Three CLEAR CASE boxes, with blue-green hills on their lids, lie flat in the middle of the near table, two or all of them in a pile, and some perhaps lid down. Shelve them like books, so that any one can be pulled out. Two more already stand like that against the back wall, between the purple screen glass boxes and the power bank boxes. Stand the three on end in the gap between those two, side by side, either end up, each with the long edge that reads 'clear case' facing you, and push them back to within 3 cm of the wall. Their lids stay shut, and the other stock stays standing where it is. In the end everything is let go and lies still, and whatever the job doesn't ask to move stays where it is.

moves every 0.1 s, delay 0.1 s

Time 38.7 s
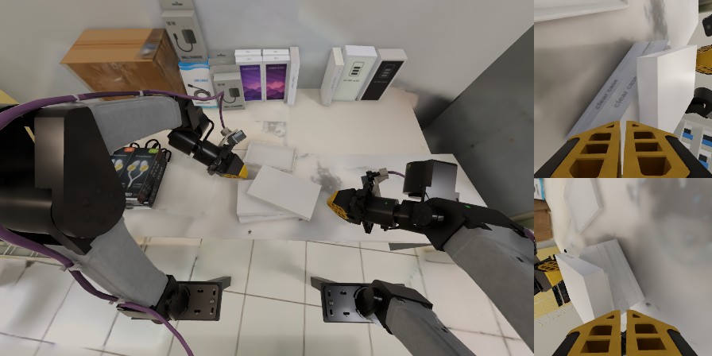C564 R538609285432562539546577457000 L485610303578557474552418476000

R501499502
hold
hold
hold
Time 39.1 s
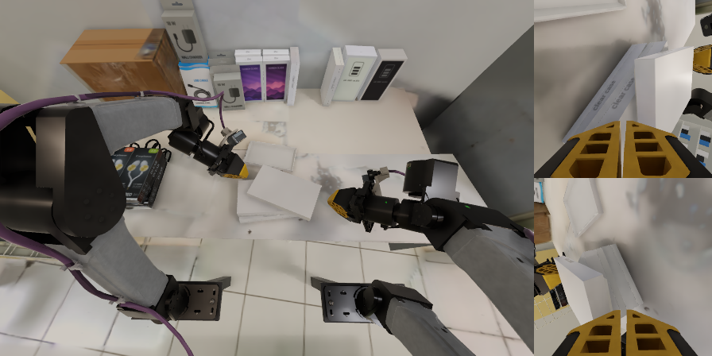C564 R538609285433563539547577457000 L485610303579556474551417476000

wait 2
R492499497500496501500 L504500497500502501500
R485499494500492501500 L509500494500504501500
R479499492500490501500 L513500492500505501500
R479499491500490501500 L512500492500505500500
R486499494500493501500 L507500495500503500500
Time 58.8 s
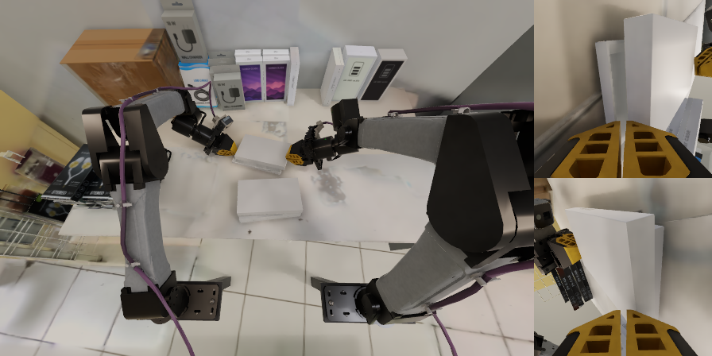C564 R513618324416553511547582467000 L473626333582554481551416485000

R526517496498504493500 L480485513514498499500
R528517495497504493500 L481482516516498499500
R530517495497505492500 L481482517516497498500
R531518495496506492500 L483482516515497499500
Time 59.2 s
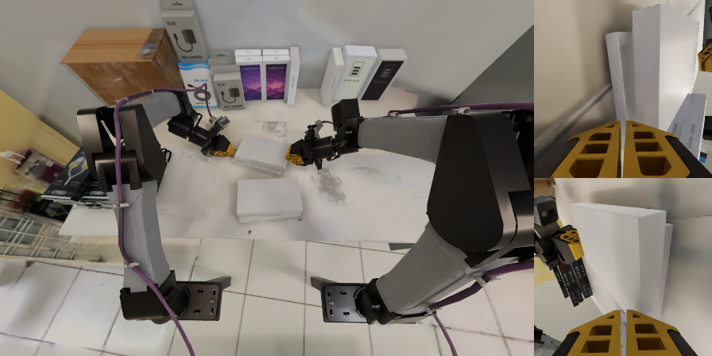C564 R513617323415552511547583471000 L470627333582554482551416482000

R529518496496506492500 L485482516514497499500
R526517495495506492500 L488482516514497499500
R525517495495505492500 L490482516513497499500
R525517495495505492500 L490482517512497499500
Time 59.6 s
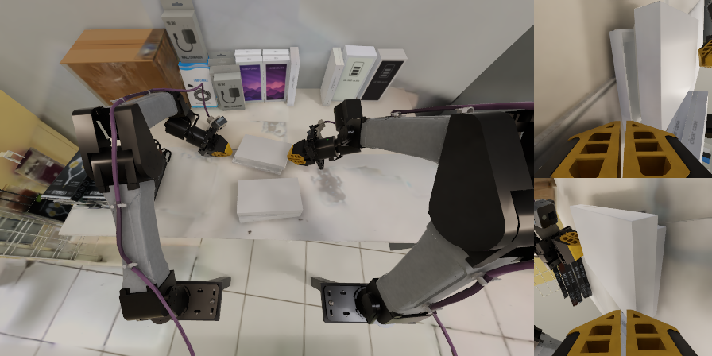C564 R515617323416552511548583471000 L469626333583554483551416480000

R524517496495506492500 L490482517512497499500
R521516497496505493500 L491482515511497499500
R515514497497504493500 L495484513509498499500
R509510499499502494500 L500488508506499499500
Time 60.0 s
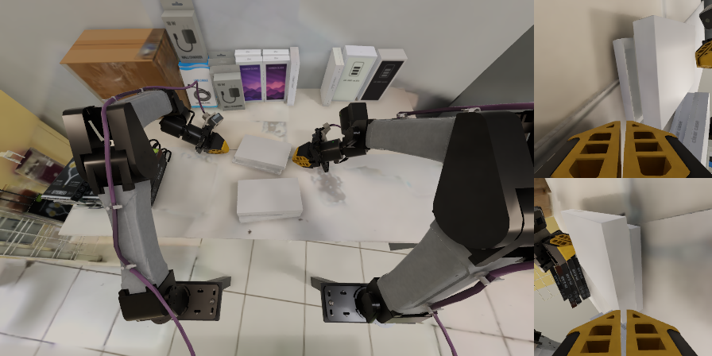C564 R519620322417555512548581466000 L465623336582556490552418474000

R505506500500501495500 L503495505
R503503501500501497500 L503499503
R501501501 L503499502
L502500501
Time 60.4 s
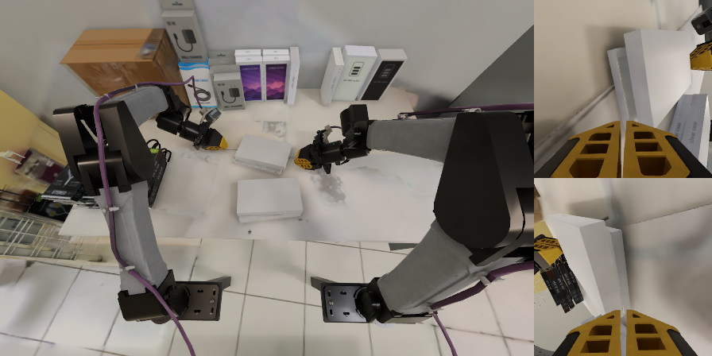C564 R521622322420559513552578465000 L465622337583556491551419472000

L502501501
L501502500
L501502500
L500503499
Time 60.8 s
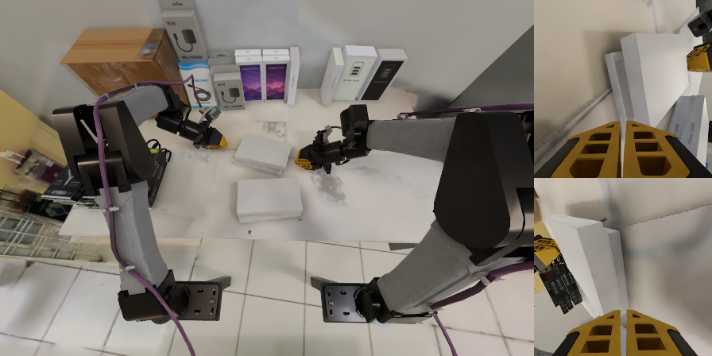C564 R521622322420559513552578465000 L465621338583555492551419472000

L500503499
L500503499
L500503499
L500503499
L500503499
R504499504496504495514 L500503499
R509498508492508489507 L500503499
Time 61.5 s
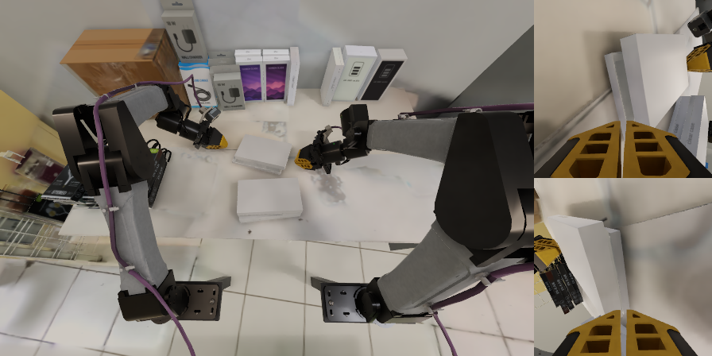C564 R521622322421560513552577463006 L465621338583555492551419472000

R513496512489511484507 L500502494504504505514
R516493517488512481500 L499502489509508509508
R516493517487513480507 L499502483513512514508
R515496514486514479500 L498496481518515518500
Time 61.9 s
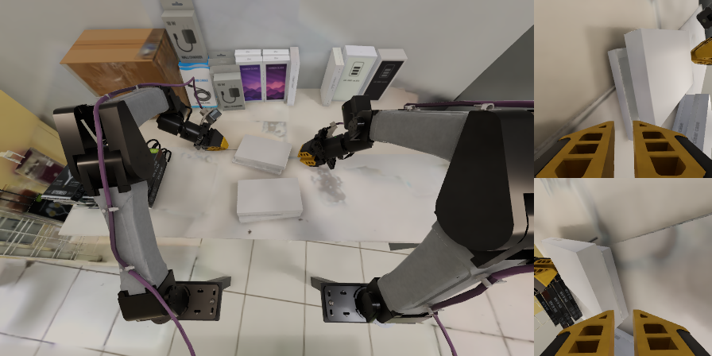C564 R526620327431571515557566451011 L466624335581558490553421469008

R510503509484514479508 L497491484522517520508
R506507508482514479506 L496491486524517520506
R501512508481514478508 L495496487523517520509
R499519509480515478505 L495501487522516521506
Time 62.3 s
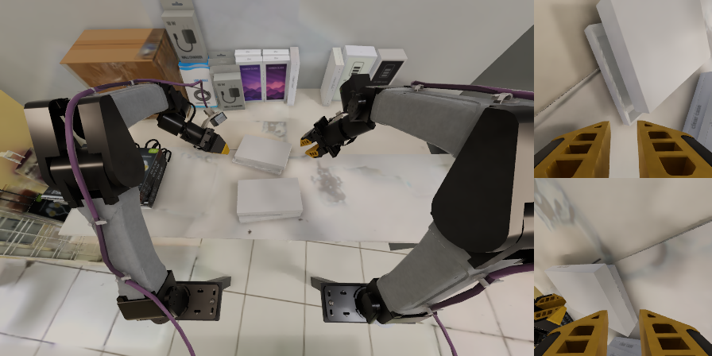C564 R527615332447583515560550437021 L466621329570571491557437448019

R499525506479515477509 L496504490522516521510
R500526504478516477506 L496505493523516521507
R502524505479516476509 L497504496524516521511
R502522504479516476506 L497504498524516521507
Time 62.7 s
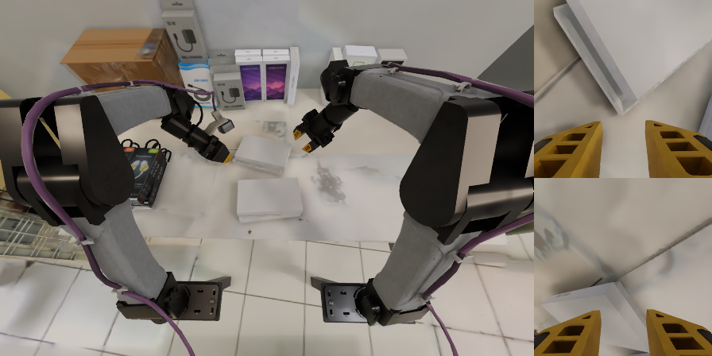C564 R525617337464593508558529424032 L468623325557582494556456430031

R502522502479516476509 L497504500523515521511
R502523499479516476506 L497503502523514520507
R503524494480514477506 L497504504519511517505
R503525490480512479500 L497503507516508514500
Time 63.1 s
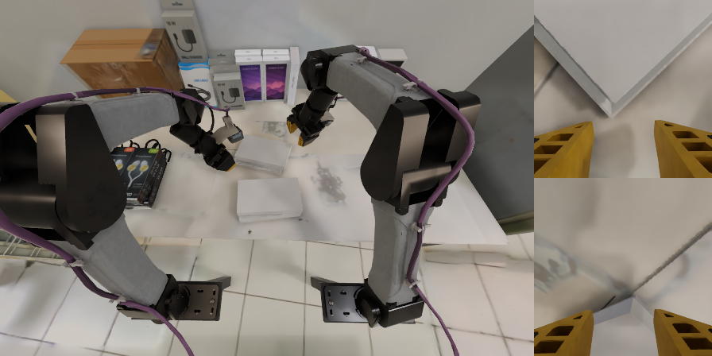C564 R522619343480598501549511413042 L470625322544590501550477417042

R504524485483508483500 L497503510513505511500
R504524482486505486500 L498503509510503508500
R504522480488503489500 L498501507508502507500
R501521485491501491500 L500501507506501506500
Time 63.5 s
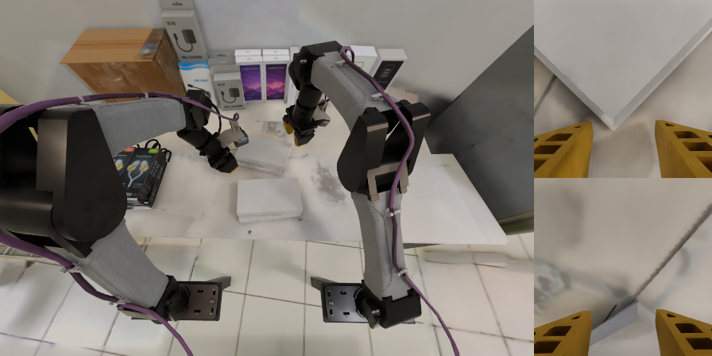C564 R521620341488599493543499410043 L471627324539592505548485413042

R499522488492500492500 L501502506505501505500
R498523489493500493500 L500503505504500505500
R500523490493500493500 L498503505504500504500
R502522491494499493500 L497503504504500504500
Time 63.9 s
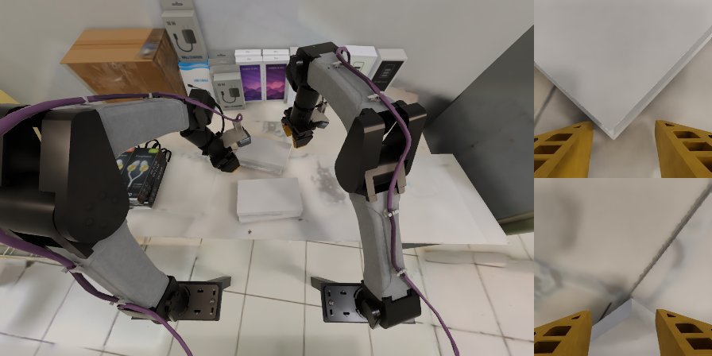C564 R520621340489599492542497409043 L472627324538592506547486413042

R503522492494499493500 L497503503503500504500
R503522492494499493500 L497503503503499504500
R503522492494499494500 L497503502503499504500
R503522492494499494500 L496503502503499504500
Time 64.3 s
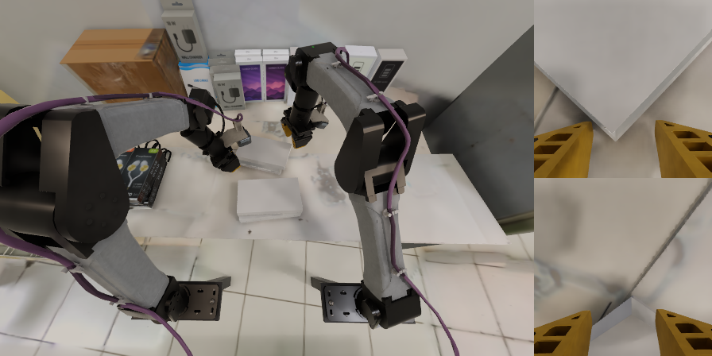C564 R520621340490599492542497409043 L472627325538592507547488412042

R503520492494499495500 L496503501502499504500
R503515493495499496500 L497501500501499503500
R503507495497500497500 L498499501
R502500497 L498498500
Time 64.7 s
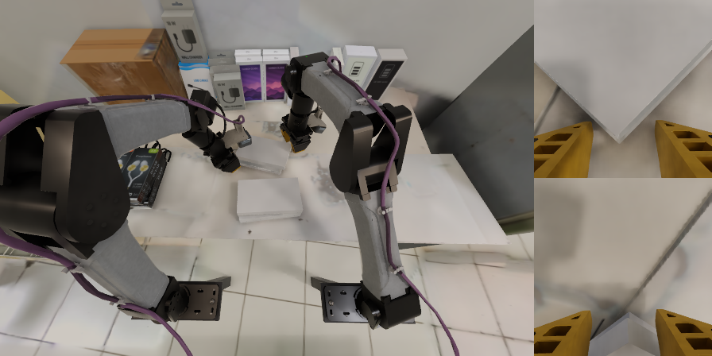C564 R520627339494599487543491410043 L472628325535593508547490412042

R501498498 L498498499
R500498499 L499498499
R499498500 L499498499
hold
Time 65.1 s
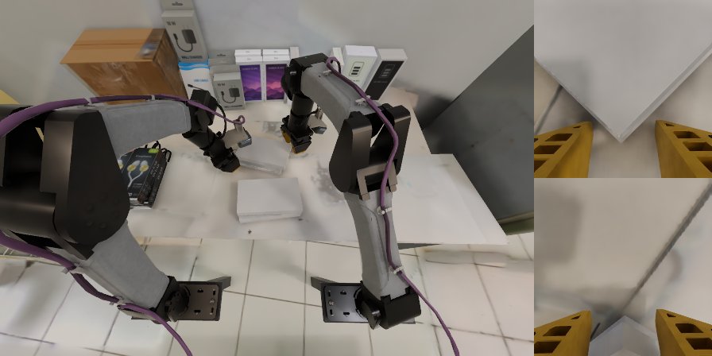C564 R521627338495599486542490410043 L471628325535593509548491413042

hold
R499498501
R499498501
R500498501 L501498500
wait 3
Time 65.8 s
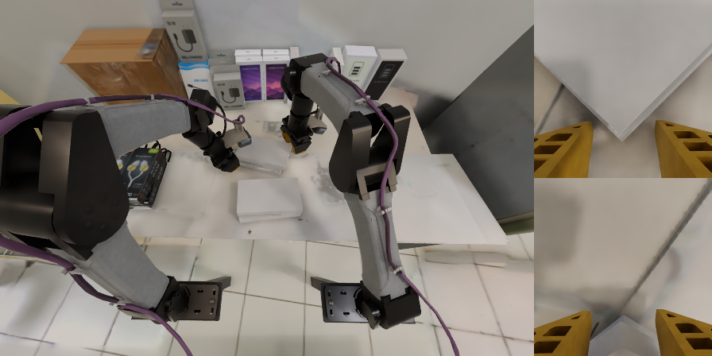C564 R520627338495599486542489410043 L471628326534593509548491413042

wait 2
R496498498500500500500
R493498495499499500500
R490498493
R489498492
R490498492498500500500
R490496493
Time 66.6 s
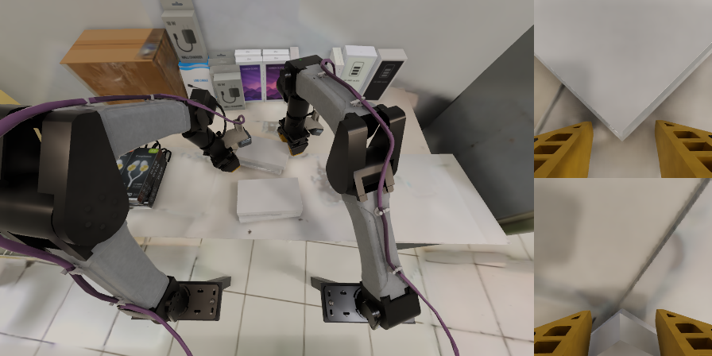C564 R518627336497599485543488410043 L471628326534593509548491413042

R488495493499499500500
R486495491
R486495492
R484495490498498502500
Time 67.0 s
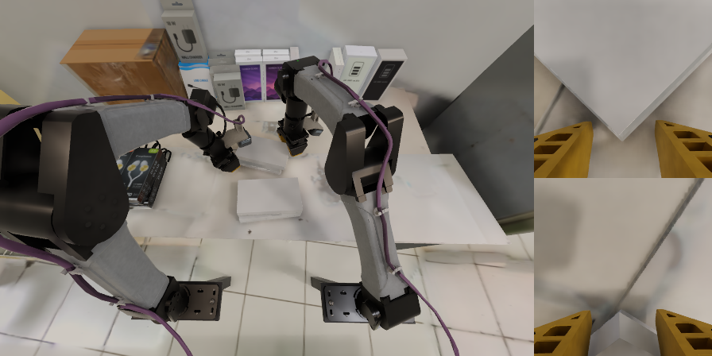C564 R518627336499599486542488410043 L471628326534593509548491413042

R482495488497498502500
R481495488497498503500
R478495487497498503500
R476495485496497504500
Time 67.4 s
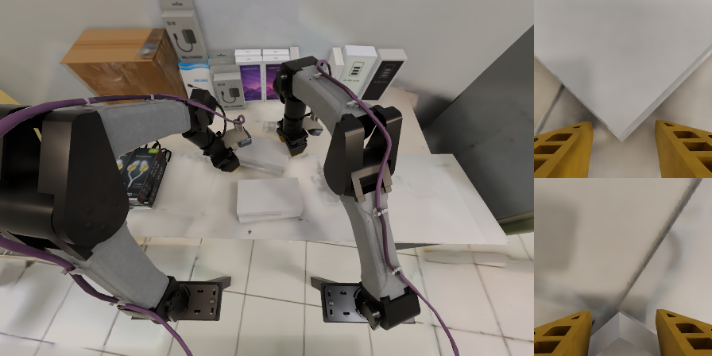C564 R518627336501599487542487410043 L471628326535593509548491413042

R476495485496497504500
R476495485496497505500
R478495486496498505500
R479496487496498505500
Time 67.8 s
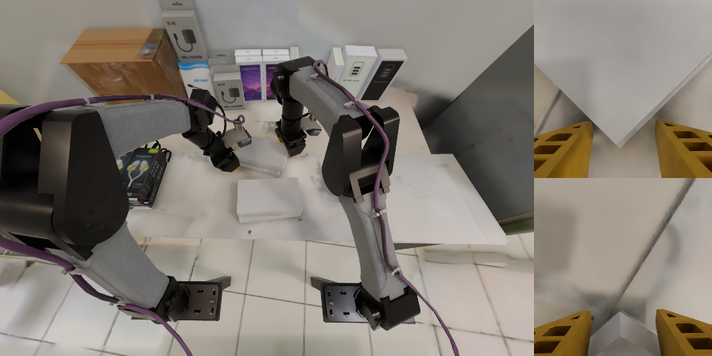C564 R517627336502599487542487410043 L471628326535593509548491413043

R479496487496498506500
R479496487496498506500
R480496488496498506500
R481496489496498506500
R483496491497498506500
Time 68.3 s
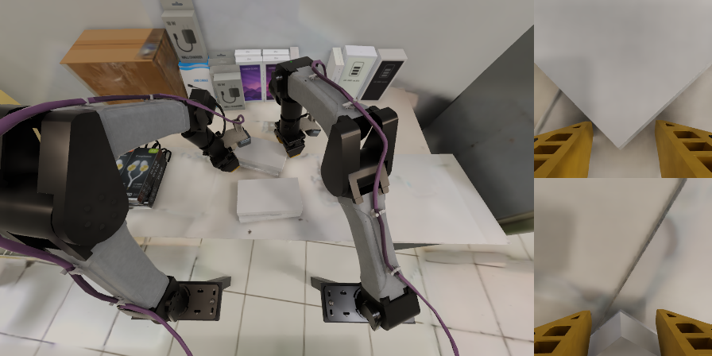C564 R516627334503599485541486410044 L470628326534594509549491413043

R487498494497498505500 L503500500
R488500495498498505500 L504500500
R488500495498498505500 L504500500
R489503495498499505500 L504500501
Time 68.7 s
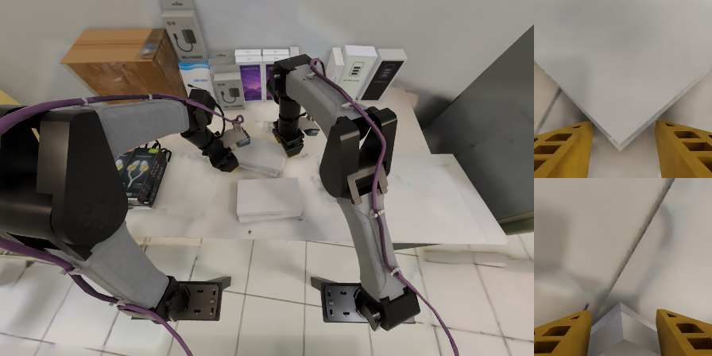C564 R515625334503599485542485410044 L470628325533594509549491413043

R489503496498499505500 L504500501
R489503496498499505500 L504500501
R489503496498499505500 L504500501
R489503496498499505500 L504499501
R489503496498499505500 L504499501
R489503496498498505500 L503500500
R489503496498498505500 L503500500
R489503496498499505500 L503500500
R489503496498499505500 L503500500
R489503496498499505500 L503500499
R488502495497498505500 L503500499
R486500494497498505500 L503500499
R485498494497498505500 L503500499
R485498495498498505500 L503500500
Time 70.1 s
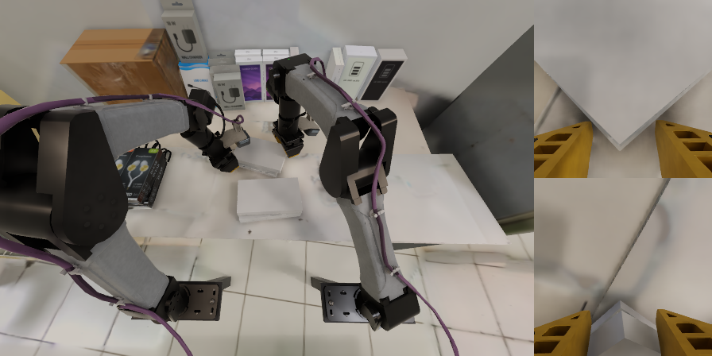C564 R515624333503599484542485411044 L470628325533594509549491413043

R484499496498499505500 L503500500
R484501497498499505500 L502500500
R482501497498499505500 L502500500
R481503496498499505500 L502500500
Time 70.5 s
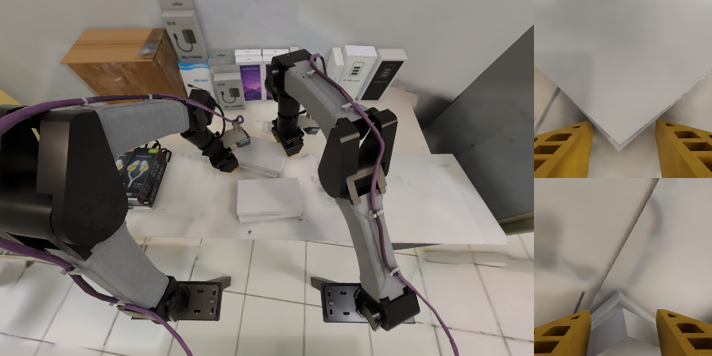C564 R514622332503599484543484411044 L470628325533594509549491413043

R480505496498499505500 L502500500
R479506495499499506500 L502500500
R480506496499499506500 L502500500
R480506496499499506500 L502500500
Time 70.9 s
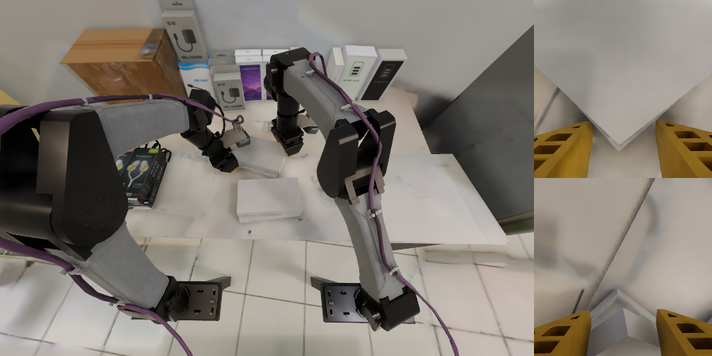C564 R514622332504599484542484411044 L470628325533594509549491413043

R482508498499499507500 L502500501
R484509499499499507500 L502500501
R486510500499499507500 L502500501
R488510501499499507500 L502499501
R490510502500499507500 L502500501
R490509503500499507500 L502500501
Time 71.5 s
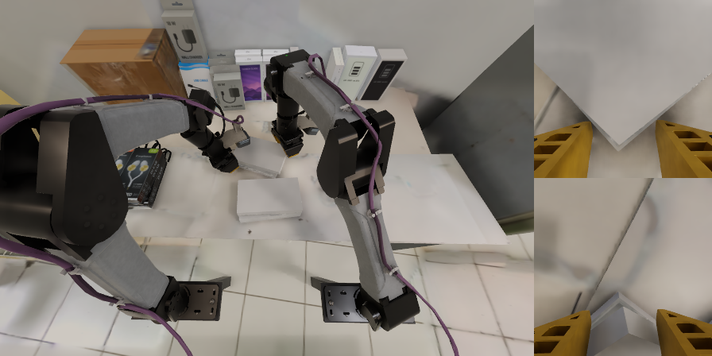C564 R514623332504598483542483411044 L470628325533594508548491413043

R490507503500499507500 L502500501
R489505503500499507500 L502500501
R489505503500499507500 L502499501
R490505503500499507500 L502500501
R489505502500499507500 L502500501
R489505502500499507500 L502499501
R489505503500499507500 L502499501
R489505503500499507500 L502500501
R489505503500499507500 L502500501
R489505503500499507500 L502500501
R490505503500499507500 L502500501
R490505503500499507500 L502500501
R489505503500499507500 L502500501
R491508503500499507500 L502500501
R493510504500499507500 L502500501
R494512504500499509500 L500499501
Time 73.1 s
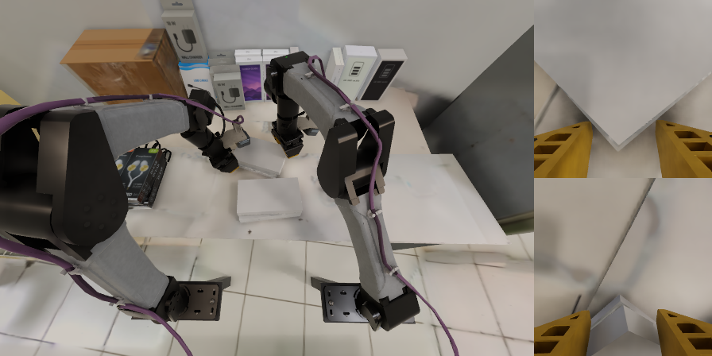C564 R515624332504598483542483411045 L470628325533594508548491413043

R495512504499500510500 L498498500
R496509503498501514500 L497495500501502499500
R497507502496502518500 L496492500501503499500
R498505502495503521500 L497490501501504499500
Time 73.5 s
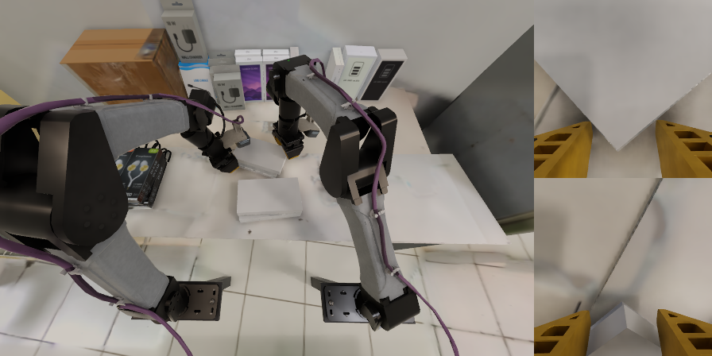C564 R515626332499598482542484411045 L470628325534594508548491413043

R499502502495504522500 L497487501501504499500
R500501502495504522500 L499487504501505498500
R501500503496505522500 L501487505501505498500
R501499504497505519500 L503489507501506498500
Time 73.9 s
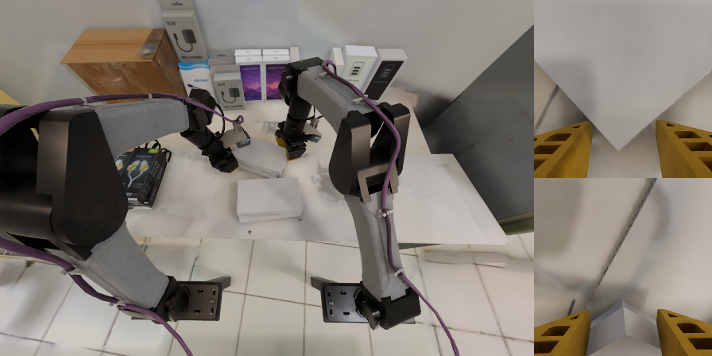C564 R514627331479594475540485410045 L470626325534594507545491411043

R500498504499504517500 L505492507501506498500
R500498505500503512500 L505495506501505498500
R500498506501502509500 L504498504500504498500
R500497506502501507500 L504498503500504498500
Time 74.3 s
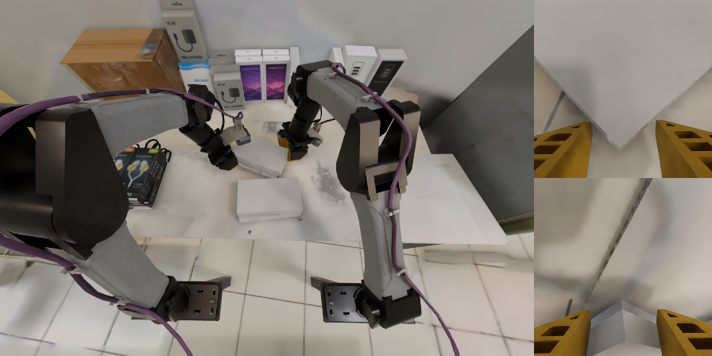C564 R514627330472592473539485409045 L471625325534594507544491411043

R500497506502501507500 L504498503500504498500
R500497506502501507500 L504498504500503498500
R500497506502501506500 L504498504501503498500
R500497506502501505500 L504498504501503498500
R501497506503500504500 L504498504501503498500
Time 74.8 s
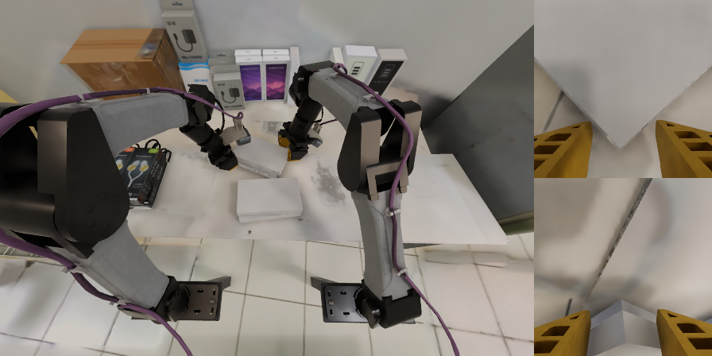C564 R514627330468591473539486409045 L471625325534594506543490410043

R500497506503500503500 L504498504501503498500
R500497505503500501500 L504498503501503498500
R501497505504500500500 L504498503
R501497505504500500500 L503498503
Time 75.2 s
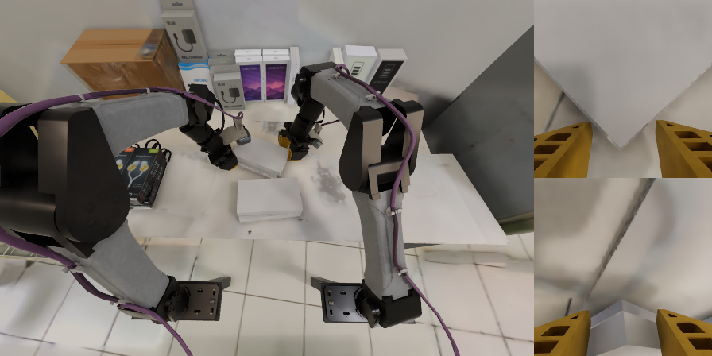C564 R514627330466590472539487409045 L471625326534594506543490410043

R500497505503500500500 L503499503
R501498505 L503499503
R501498505 L503498503
R501498505 L503499503
R498497502 L507496503
R496496498503500499500 L510493504
R494496498 L512495505
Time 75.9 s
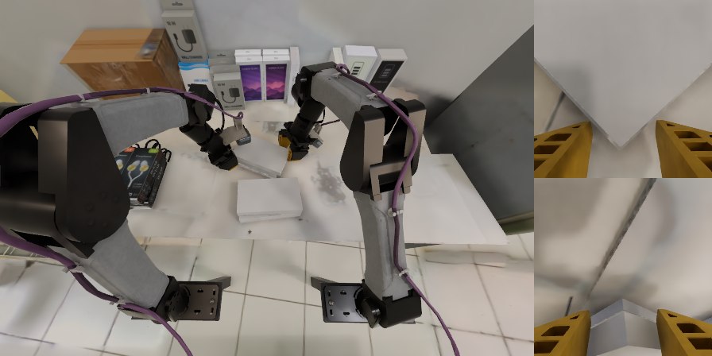C564 R515626330466590474539489409045 L471624326534594506542491410043

R492497497 L514498505
R483497495500499503500 L520498505501503496500
R475498493499499506500 L526496505502504493500
R470497492499498508500 L529492506503505491500
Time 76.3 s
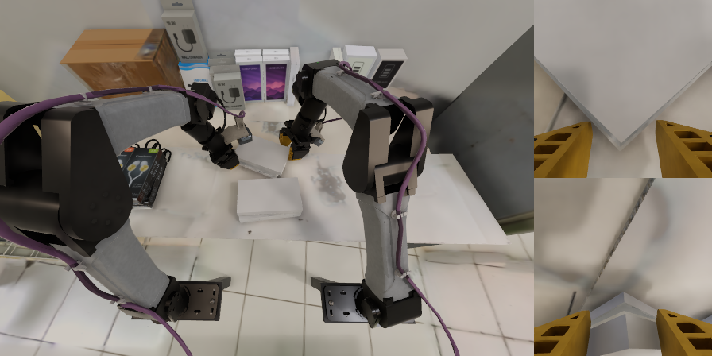C564 R515625331467591476539490409045 L472625326534594506543490410043

R466496491499498510500 L533489507504506489500
R465490492498498510500 L533481508505506488500
R464484492498498511500 L534473509506507488500
R465482493497498510500 L533469509506507488500
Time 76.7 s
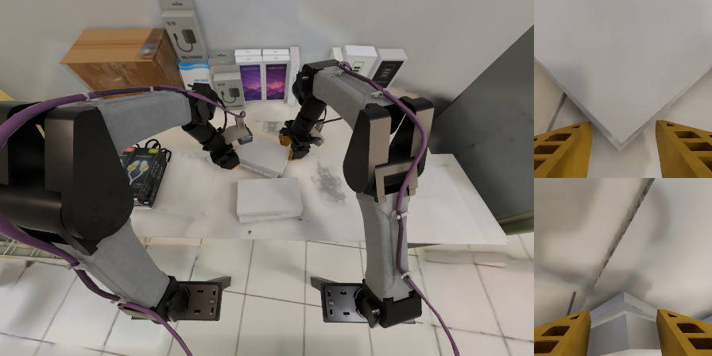C564 R515625331467591476539490409045 L472624326534594506543490410043

R465481493497498510500 L533467508506507488500
R463484490496498511500 L530470505505507488500
R460489486495498511500 L526472502504506488500
R459493484495498510500 L522478497503506489500
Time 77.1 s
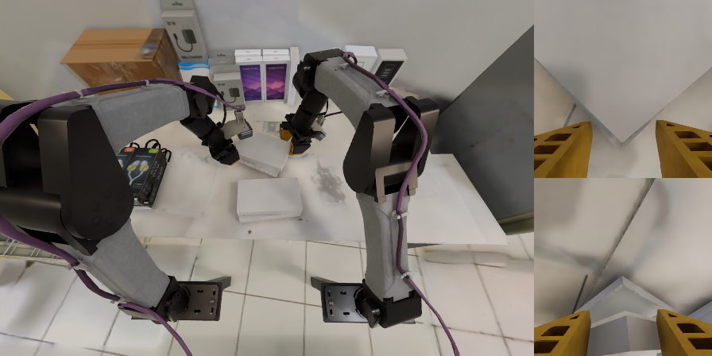C564 R515620332467592479539493408045 L472621328534594507543491410043

R458493484495498510500 L519482493502506489500
R458494484496498510500 L518483492502506489500
R458495484496498510500 L515484493503506490500
R459496484496498509500 L513485494503506490500
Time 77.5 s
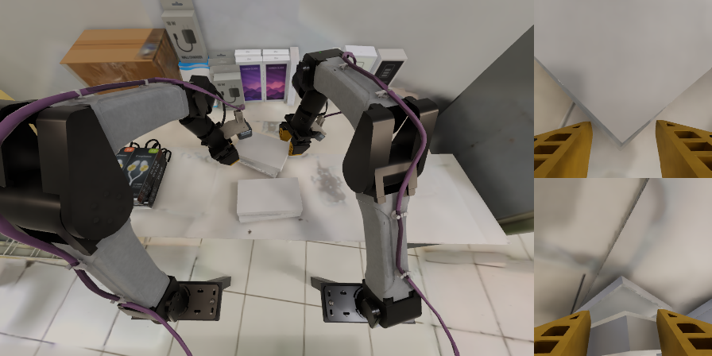C564 R514620332468592478539491408045 L472621328534594506543490410043

R460496485497498509500 L513485495504506491500
R463497487497498509500 L512486496504505491500
R467498488497498508500 L512487496503505492500
R469497489498498508500 L513486497504504492500
